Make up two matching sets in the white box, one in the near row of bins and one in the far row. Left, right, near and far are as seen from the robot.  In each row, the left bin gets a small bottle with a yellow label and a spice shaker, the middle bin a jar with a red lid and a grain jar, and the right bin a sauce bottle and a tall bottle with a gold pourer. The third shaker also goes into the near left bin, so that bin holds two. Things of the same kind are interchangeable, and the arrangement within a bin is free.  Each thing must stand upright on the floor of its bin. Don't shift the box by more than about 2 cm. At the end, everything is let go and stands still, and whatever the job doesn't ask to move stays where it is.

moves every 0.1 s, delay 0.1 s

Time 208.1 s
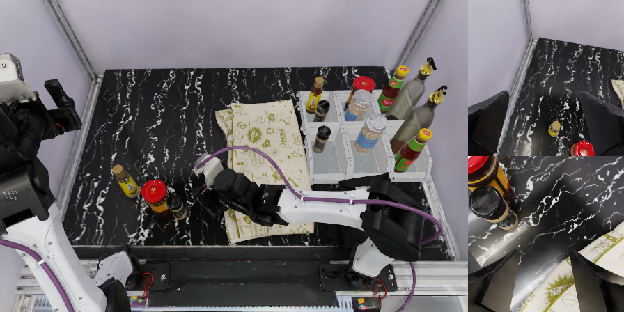C560 R474712342432554549557498582063 L406626352478520596598500522087

R456482475502476505500
R464482479502480505500
R475484485501485504500
R483484491501489504500
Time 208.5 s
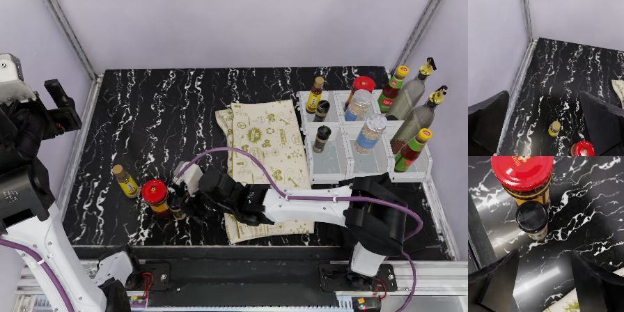C560 R463712336423554535541499591063 L406626352478520596598500522087

R488484494501492504500
R491486495501494504500
R491486496501494504500
R491486496501494504500
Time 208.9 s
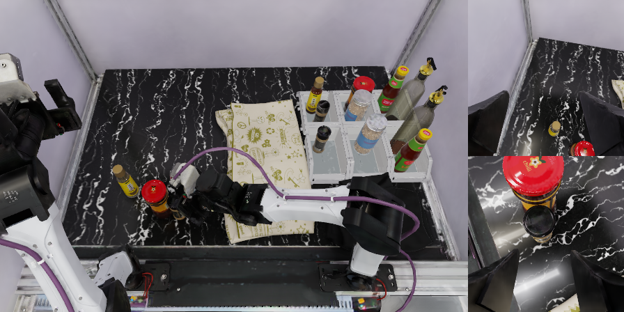C560 R462711336422553533538499592063 L406626352478520596598500522087

R491486497501495504500
R493488498501497503500
R497493500
R499497500
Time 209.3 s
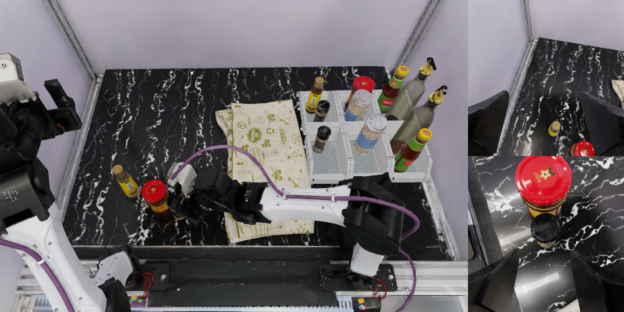C560 R460709335420551530534499594063 L406626352478520596598500522087

hold
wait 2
R495504503
R490509505
R483515507
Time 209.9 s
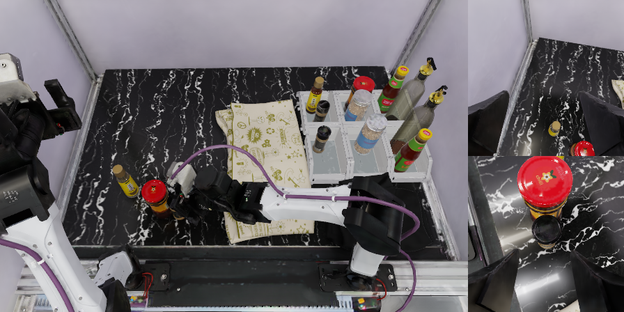C560 R459708335419551529533499594063 L406626352478520596598500522087

R480521509
R481523508
R483520507
R486513506
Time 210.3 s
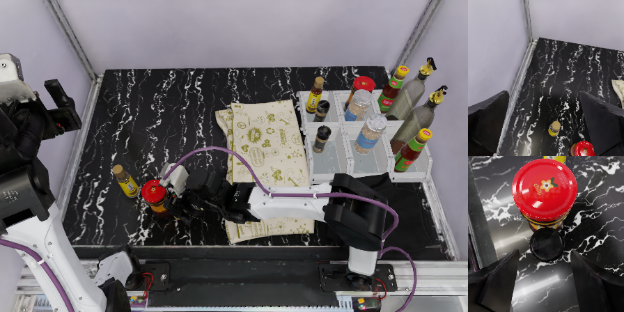C560 R454714337419551529533499594063 L406626352478520596598500522087

R487509505
R492506504
R495505502
R498505501500500500494
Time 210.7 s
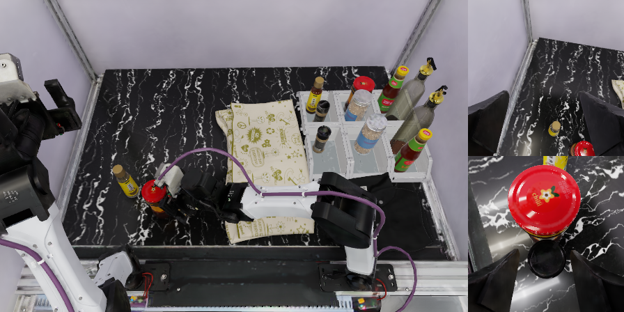C560 R450716338419550529534499594063 L406626352478520596598500522087

R499505501500500500494
R499505501500500499491
R500507501499500499495
R500507501499500498493
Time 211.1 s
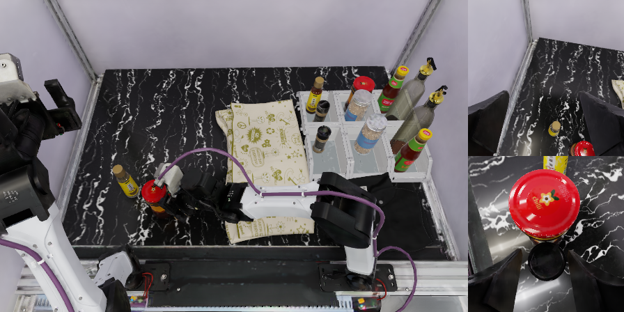C560 R450715338418549529533499594055 L406626352478520596598500522087

R500505501499500499495
R500502501500501499460
R500500501500501500460
R500499501500501500460
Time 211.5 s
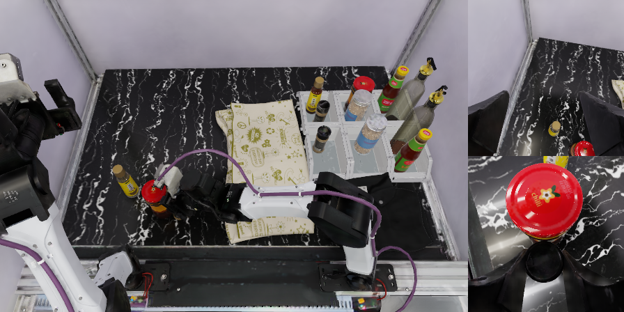C560 R450717338419551529533499594041 L406626352478520596598500522087

R500499500500500500460
R500499500500500500460
R503488502
R506477505500500501490
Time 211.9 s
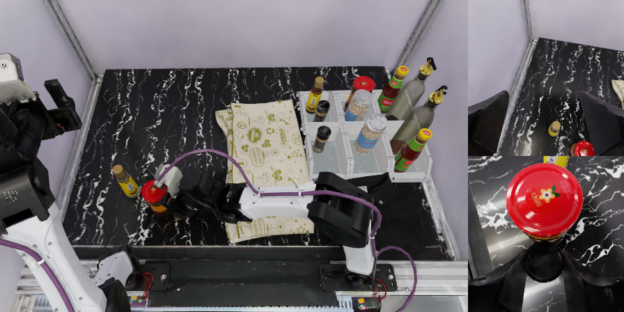C560 R450717338419551529533499594041 L406626352478520596598500522087

R510463508
R513449511
R521440519502500503490
R526435525503500505490
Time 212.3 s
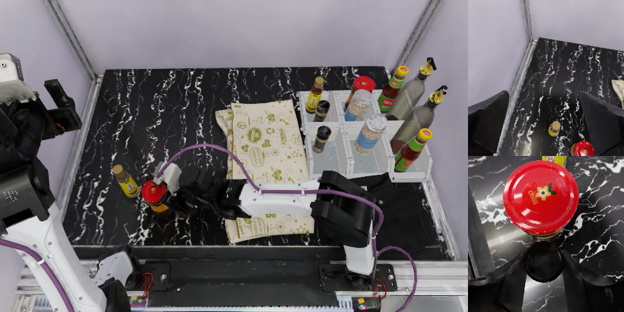C560 R451715339421555528533500594041 L406626352478520596598500522087

R525445522503500505490
R521461516502499503490
R515474508
R512481504
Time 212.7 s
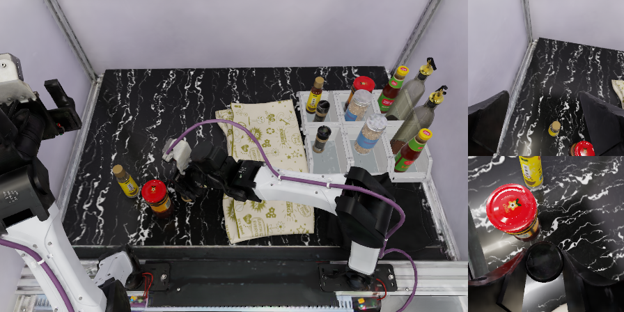C560 R457703347420552530535500594041 L406626352478520596598500522087

R511480503501498502490
R510476506502499504490
R510472507503499505490
R509471506503499505490
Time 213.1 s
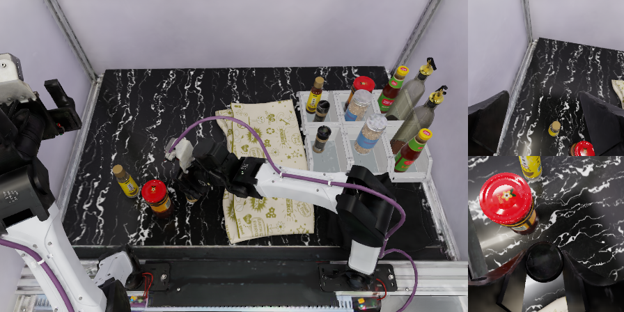C560 R460705348421555528534500594041 L406626352478520596598500522087

R507471504503499505490
R505473502503499505490
R503474501503499505490
R503474501503499505490
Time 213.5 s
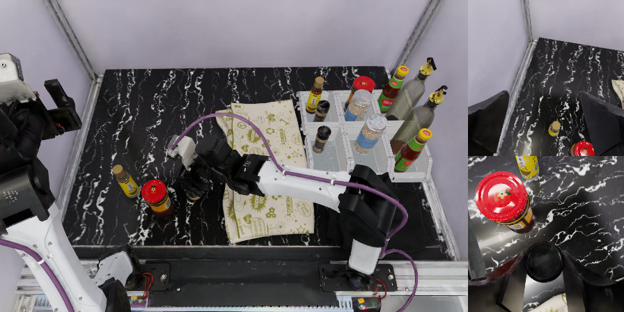C560 R461704349422555528534500594041 L406626352478520596598500522087

R503474501503500505490
R503474501503500505490
R502475501503500505490
R501481502502500504490
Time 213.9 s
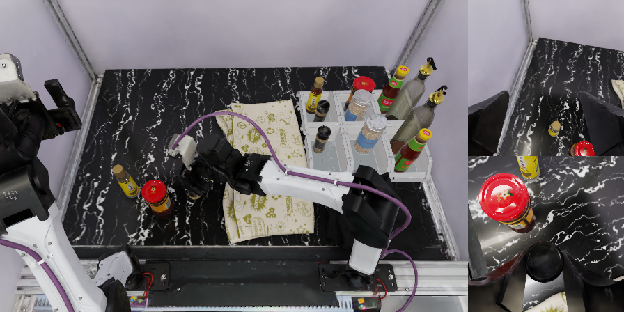C560 R462701349421554528534500594041 L406626352478520596598500522087

R500492502
R499502501
R500508500
R500508499
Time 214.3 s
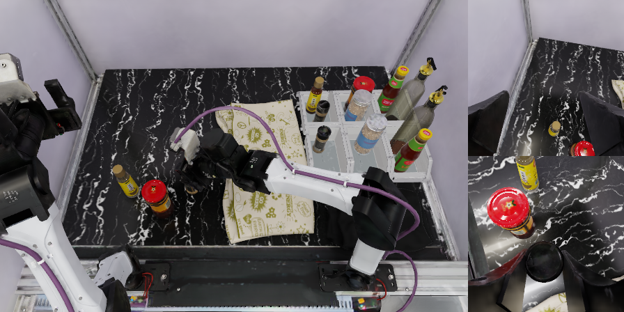C560 R462695350418550529534499594041 L406626352478520596598500522087

R500508499
R500508499
R500508499
R500507499
R500507499
R500507499
R500507499
R500507499
R500506500
R500505500
R500504500
R500502500
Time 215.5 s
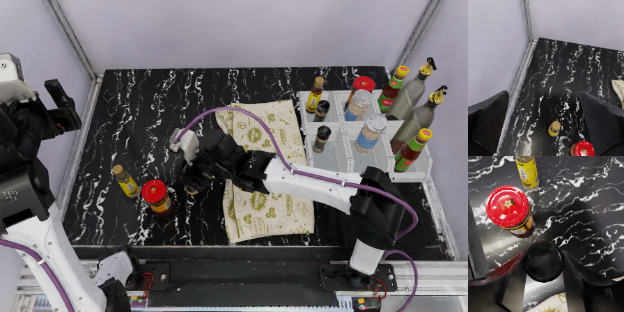C560 R461696350419551529534500594041 L406626352478520596598500522087

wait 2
R507499502
R513497504500502500490
R525494508500504500490
R537489512501506501490
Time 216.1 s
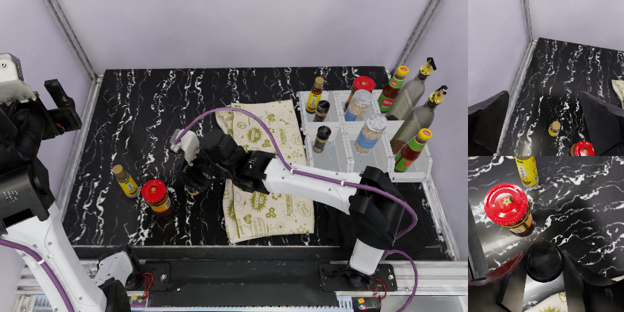C560 R462698350420552529534500594041 L406626352478520596598500522087

R551478517502508502490
R558467520503509504490
R563463521504509504490
R567468521503509503490
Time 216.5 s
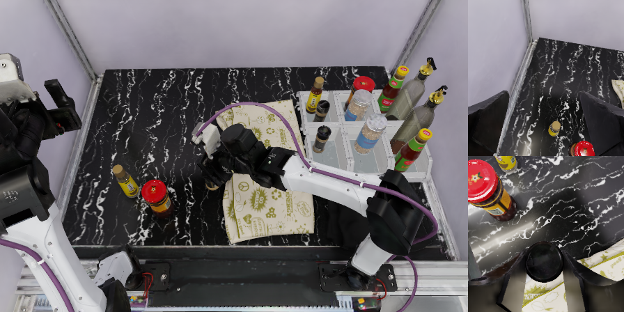C560 R477697356424553536543500590041 L406626352478520596598500522087

R569477519502509501490
R570485518501508500490
R569488517500508500490
R568490516500507500490
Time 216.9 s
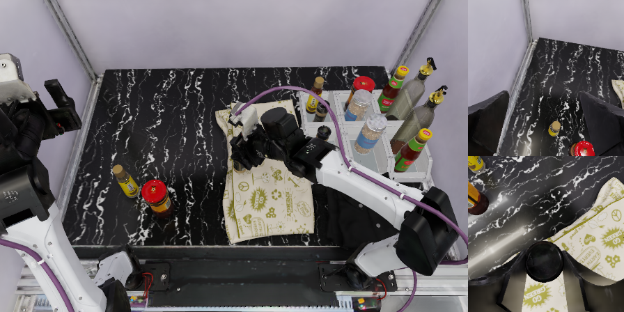C560 R498690365428551547555500584041 L406626352478520596598500522087

R567490515500507500490
R566490513501506500490
R566491512501506500490
R565492512501506500490
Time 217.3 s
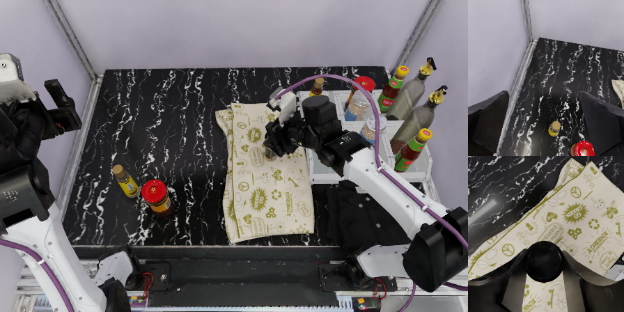C560 R521688374435551556565500576041 L406626352478520596598500522087

R564492512500505500490
R562493512500505500490
R561492512500504500490
R559488514502504500490
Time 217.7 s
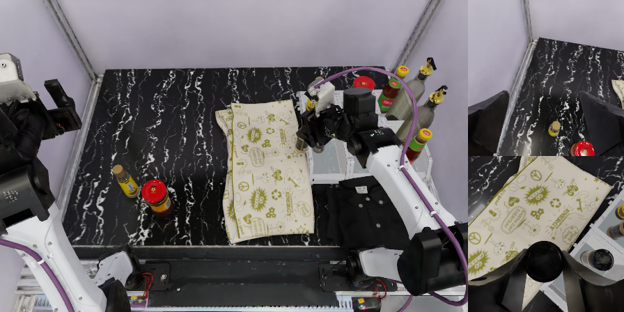C560 R541687380442552563574500568041 L406626352478520596598500522087

R552488516503503500490
R547492516503502500490
R535500512502500501490
R527505510502499501490
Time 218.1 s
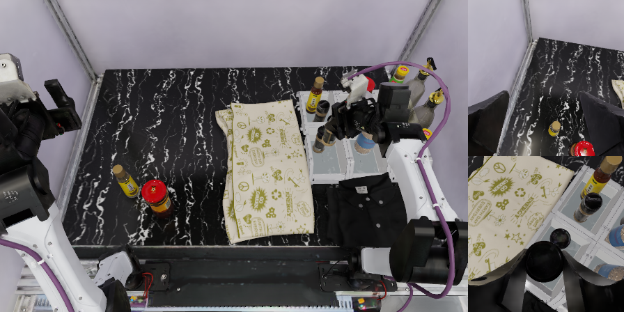C560 R563688386450552569581500558041 L406626352478520596598500522087

R514507506502498501490
R504508504503496501490
R498505502503496501490
R497503501503496501490
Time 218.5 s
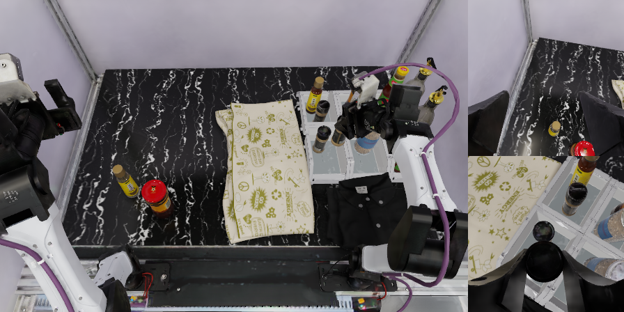C560 R569691388452553570582500557041 L406626352478520596598500522087

R497500501502497501490
R498498501503497501490
R498499500502497502490
R497499500502497502490
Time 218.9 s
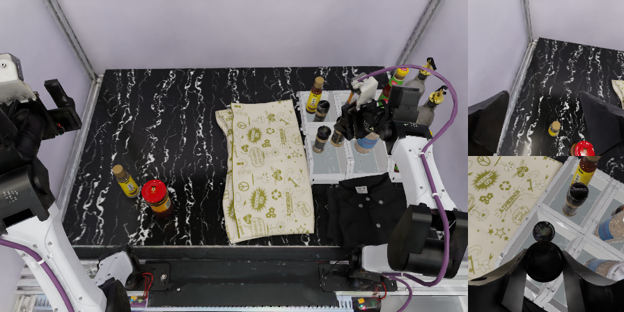C560 R569692388451552570582499558041 L406626352478520596598500522087

R498499500
R498499500
hold
hold
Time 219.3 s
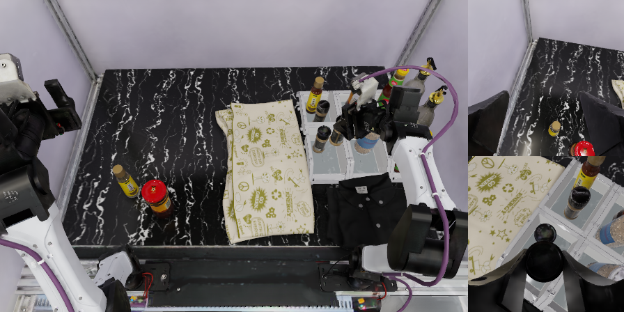C560 R568691388449550570580499559041 L406626352478520596598500522087

hold
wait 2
R501504499
R501507499
R501515499
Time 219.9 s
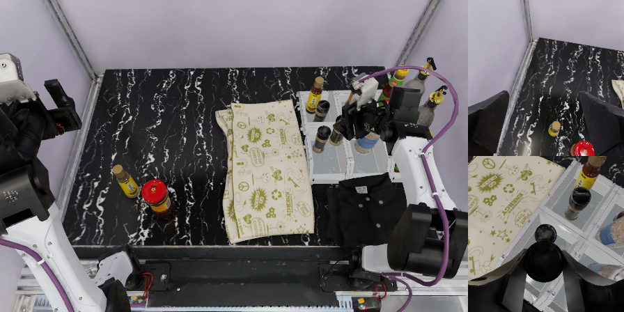C560 R568692388448550569580500560041 L406626352478520596598500522087

R500520500
R500527502
R500530503
R501529505
